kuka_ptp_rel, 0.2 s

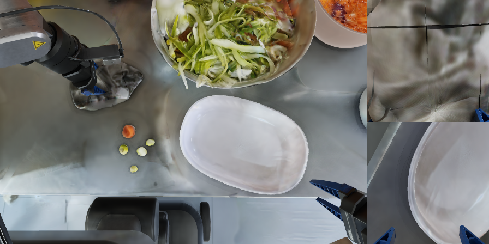R joints 66 -59 -50 -99 54 -71 -83, 122 -487 121, 40 42 -81, 69 44 57, 53. L joints 92 179 90 -79 -83 -58 -71, 420 60 27, 2 -19 -98, -96 -28 3, 67. Camera 159 -200 706, 20 2 -98, 1 -100 -2

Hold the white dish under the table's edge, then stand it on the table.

R: PTP_REL {A1 0.67, A2 -0.69, A3 0.41, A4 0.21, A5 -0.40, A6 0.71, A7 -1.84}
R: GRIP(52.6)
L: GRIP(62.7)
